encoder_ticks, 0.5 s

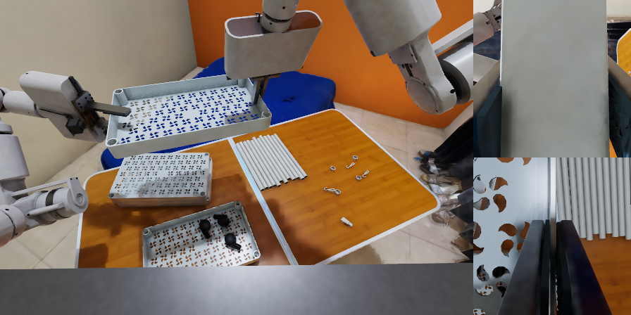R joints 8 106 54 -46 43 117 30, 484 -53 379, 27 8 -96, 27 -96 0, 2. L joints -133 -84 76 -87 -103 114 135, 403 231 382, -22 -98 -2, -1 2 -100, 35. Torso joints 97. Base. Camera 61 0 668, 64 -1 -77, -1 -100 0
2138,3250,2665,1522,2539,3382,2388,2,529,1087,2913,1057,872,3345,3581,35,97,0,0,2048

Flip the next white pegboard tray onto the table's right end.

2137,3250,2665,1522,2539,3383,2386,0,529,1087,2913,1057,873,3343,3582,85,97,0,0,2048
